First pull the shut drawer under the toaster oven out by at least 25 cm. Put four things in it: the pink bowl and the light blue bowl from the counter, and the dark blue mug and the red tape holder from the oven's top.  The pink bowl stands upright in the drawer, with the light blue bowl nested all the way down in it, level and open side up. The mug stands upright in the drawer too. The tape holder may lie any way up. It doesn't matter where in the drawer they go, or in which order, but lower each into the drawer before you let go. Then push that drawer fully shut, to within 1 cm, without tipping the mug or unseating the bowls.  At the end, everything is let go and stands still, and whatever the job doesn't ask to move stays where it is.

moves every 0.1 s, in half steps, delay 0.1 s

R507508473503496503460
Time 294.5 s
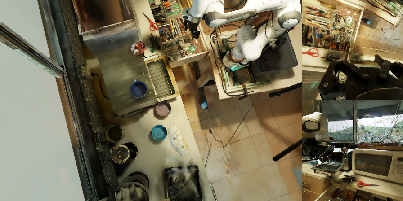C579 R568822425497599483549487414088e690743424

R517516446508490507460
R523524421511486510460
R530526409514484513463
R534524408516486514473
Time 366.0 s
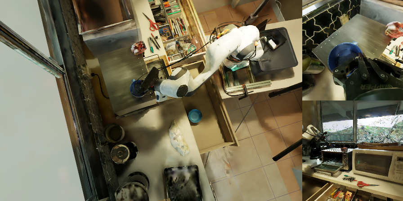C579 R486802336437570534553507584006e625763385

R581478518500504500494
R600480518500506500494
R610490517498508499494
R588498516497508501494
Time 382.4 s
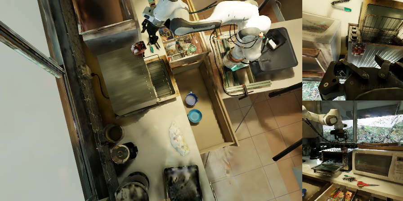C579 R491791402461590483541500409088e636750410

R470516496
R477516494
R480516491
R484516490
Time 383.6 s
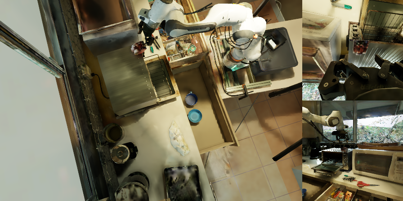C579 R486793401462591484540500408088e630753409

R506500502
R506500500
R506500500
R506500500
R506500500
R506500500
R496524492499502502500
R486546485499504502500
R472572477
R461586473
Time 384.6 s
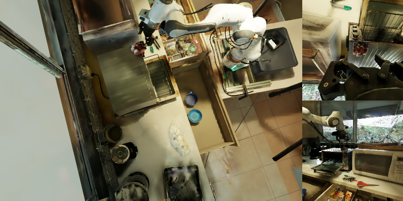C579 R486796401463592484539499408088e630753408

R462570476499504504500
R459566479
R458562481
R459552484500502506500
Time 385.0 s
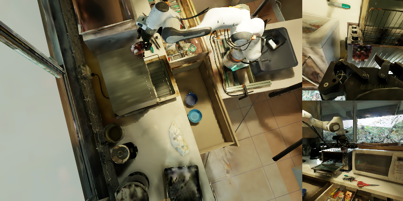C579 R483806399464592485538499407088e627755407

R463548485500500506500
R469532485500500506500
R477518488498500506500
R481508489498500506500
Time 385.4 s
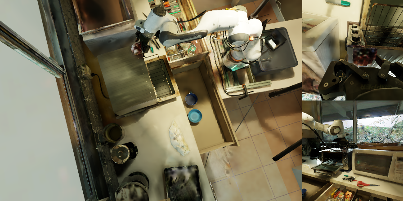C579 R480813398464592485537500407088e625757406

R482502490498500506500
R482502492498500506460
R482502492498500506460
R484504492498500506460
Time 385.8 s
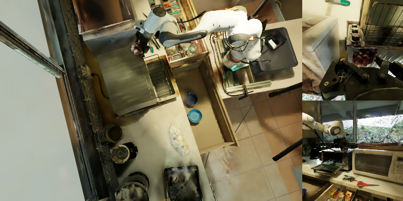C579 R480813397463592485537499407079e624757406

R489504496501500504460
R494504498501500503460
R497506501500500500460
R499506502501500498460
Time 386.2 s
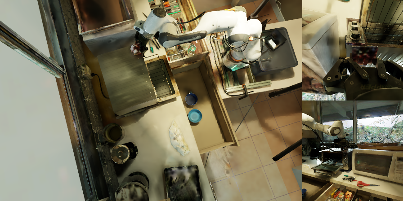C579 R478813396461591484537500407063e624758406

R501506503
R501506503
R501506503
R501506503
R501490503
R501474503
R501454503
R501436503
R499438502
R499450504
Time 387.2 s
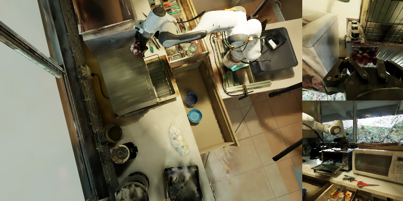C579 R478810396462591484537499407063e624758406

R501466504
R501476504
R501480504
R501478504
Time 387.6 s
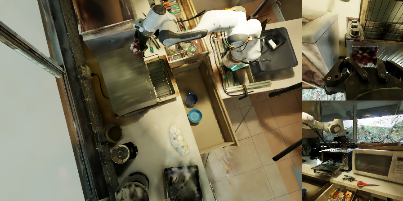C579 R478807396461591484538499407063e624758406

R501478504
R501484504
R501492504
hold
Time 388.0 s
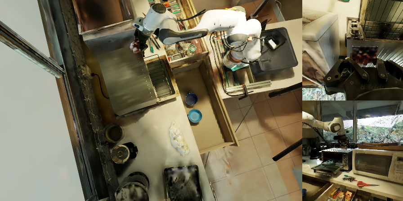C579 R478804396462591484537499407063e623758406

R501504503
R500504500
hold
hold
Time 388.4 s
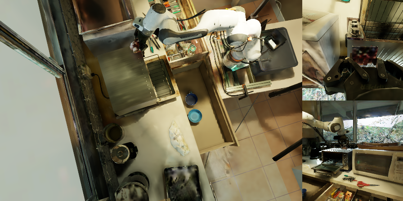C579 R478805397462591484537500407063e623758406

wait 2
R528488499
R553476500500496500490
R579474481500494500490
R600480463501490498490
R612488446501488498490
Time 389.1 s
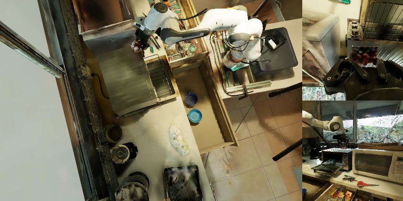C579 R481802396462591485538501407063e626756406

R595498453501490498490
R592504450500490500490
R589508446500490500490
R591512439499488502490
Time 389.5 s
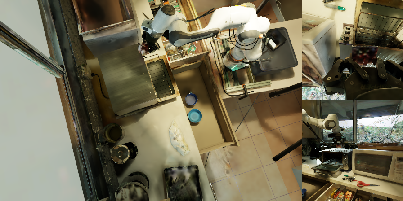C579 R492800390465592485543501409063e636750407

R578510447499490502490
R581508444499490502490
R586506443499488502490
R592506437499488502490
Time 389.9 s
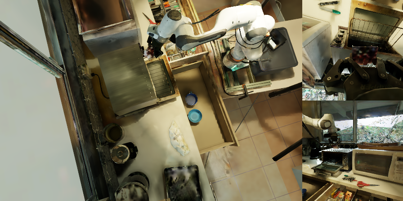C579 R502801382467593484547501412063e643747407

R578506447499490504490
R581506446499490504490
R583506444501490504490
R591508439501488503490
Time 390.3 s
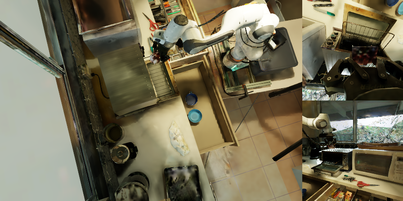C579 R511801374469593483552501414063e650744408

R577506449501490503490
R580506447499490504490
R582506446499488504490
R589508440501488503490
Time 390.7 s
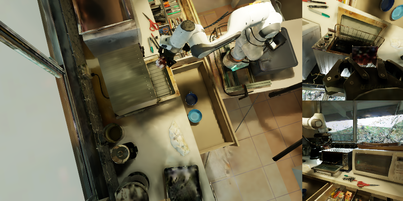C579 R519801367470594482555502417063e656743409

R575506450501490503490
R577506449501490503490
R580506447499490502490
R588508442499488502490
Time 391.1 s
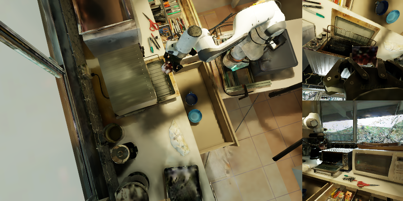C579 R529801359472594482560502420063e661742410

R578508453499490502490
R580508452501490503490
R583508451501488503490
R589508444502488501490
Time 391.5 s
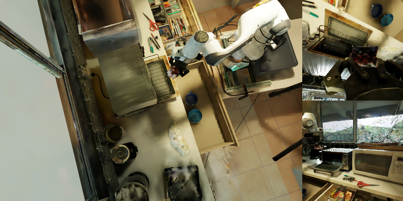C579 R538801351473594481563502423063e666741412

R577508455501490503490
R580508454502490501490
R582510453502488501490
R591512447503488499490
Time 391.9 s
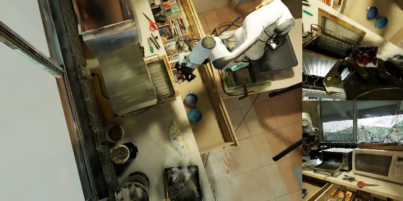C579 R547801343474595480567503426063e670741413

R578512459503490499490
R580516458503490499490
R581518456503488499490
R588522448503486499490
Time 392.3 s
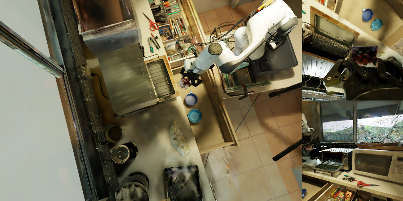C579 R557802334476595480572503430063e674741413

R576518459503490499490
R577522457503490499490
R577526455503488499490
R584532449503486499490
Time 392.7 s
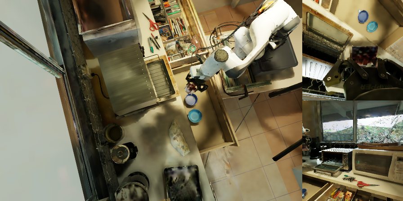C579 R565804327478595480575503434063e675741413

R571528459503488499490
R570532459502488501490
R568538456502488501490
R572544447502488501490
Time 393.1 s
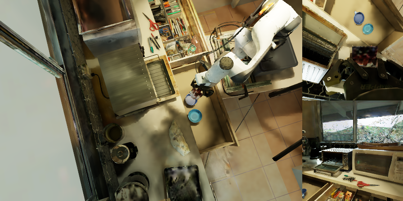C579 R575808318481596481579503439063e676741413

R558538455500490500490
R553542451499488502490
R550550448499488502490
R555558439500486500490
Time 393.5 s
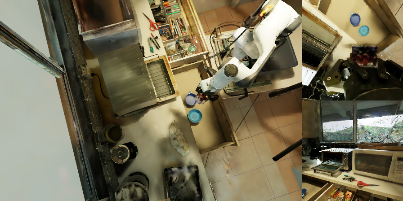C579 R583812311483597481583504444063e676741412

R546552448498488499490
R544556448498488499490
R544560448498488499490
R548568441500486500490
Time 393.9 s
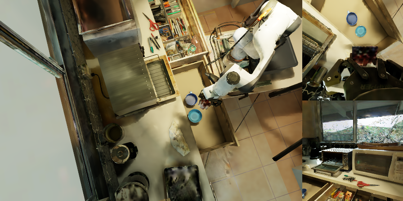C579 R589819304485597482586503449063e674741409

R542558451497490501490
R541562451497490501490
R536568451499488502490
R539576448500486500490
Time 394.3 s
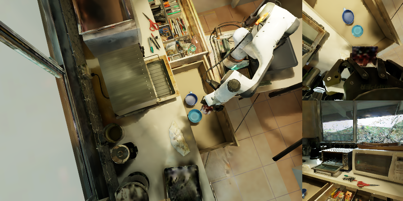C579 R595827296488597481589503454063e671741405

R532564456500490500490
R530568456500490500490
R529572455499488502490
R532578450499486502490
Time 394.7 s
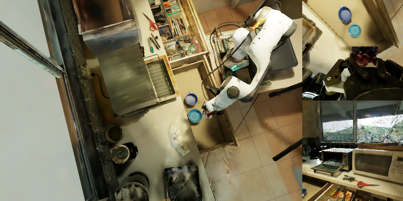C579 R599837290490598482591502459063e667742401

R528566457499490502490
R528570457500490500490
R524572455500490500490
R526578450498488499490
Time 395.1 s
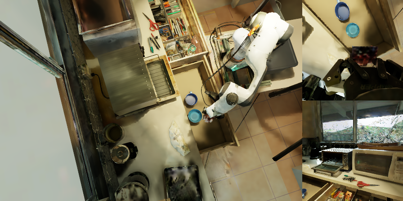C579 R602846285491598483593502463063e663743396

R522564455498490499490
R521568452498490499490
R522570450498488499490
R524578445498486499490
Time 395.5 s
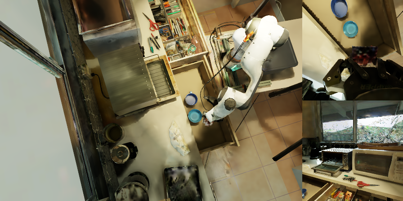C579 R605856280493598484595502468063e657746390

R523564453498490499490
R524568451498490499490
R524570449498490499490
R526578443498488499490
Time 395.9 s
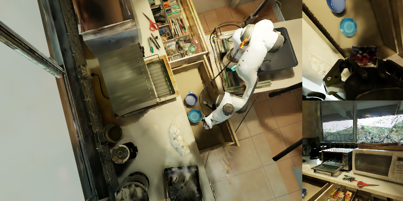C579 R607868274494599485596502474063e651750382

R523564453498490499490
R521570452498490499490
R518574453498490499490
R519582452498490499490
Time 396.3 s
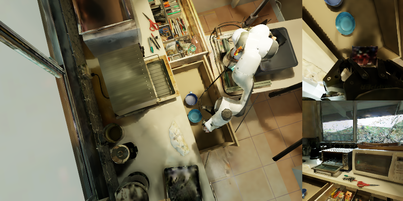C579 R610878269496599486598501479063e646755375

R516566459498492499490
R515572463498492499490
R512578466498494499490
R511586468497494501490
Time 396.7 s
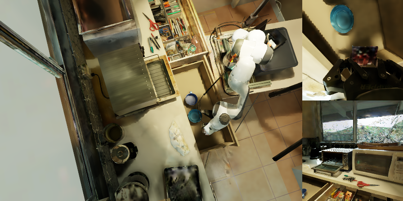C579 R612889264498599486598500482063e642762368

R512572472497494501490
R510576476496496501490
R509580480
R507588481
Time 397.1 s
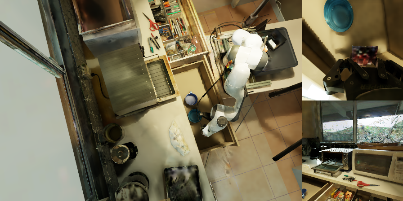C579 R613901262499599487599499485063e639768362

R507570486
R507574486
R507570486
R507566487
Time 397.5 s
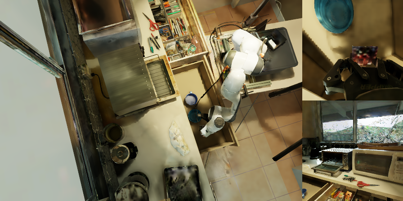C579 R613913261499599487599499485063e637775357

R507552487
R506544489
R506536489
R506530489
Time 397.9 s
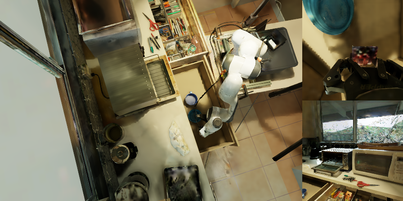C579 R613922261499599487599499485063e636781353

R505528491
R505520491
R507518492
R507516492
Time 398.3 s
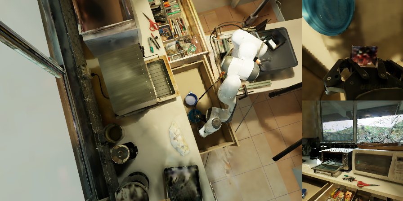C579 R613926261499599487599499485063e635784352

R507516492
R506518494
R506514494
R506508494
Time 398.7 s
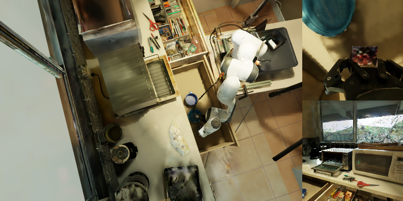C579 R613929261499599486599499485063e635786351

R506504494
R506500494
R508498494
R508500496499498502521
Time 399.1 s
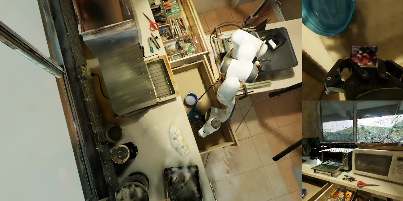C579 R613930260499599486599499485063e635786350

R506500500499498502521
R504500501499498502521
R501500504500500500512
R500500506
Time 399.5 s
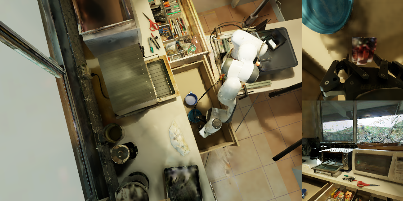C579 R614930259498599485599500486082e636787350

R502500507
R502500507
R502500505
R502498505
R501498503
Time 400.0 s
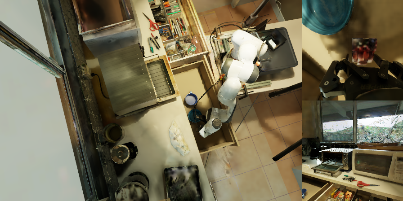C579 R614930260498599485599500486083e636787350

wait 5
R502496501
R502496501
R504496501
R504496501
R504498501
hold
hold
hold
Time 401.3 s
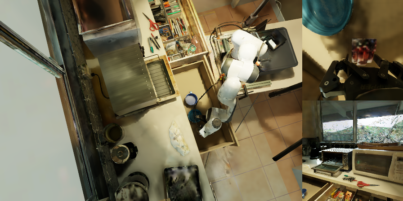C579 R614930260498599485599500485083e636786350

hold
R499472502
R501442504
R500398506
R500364511
R502344524504504501460
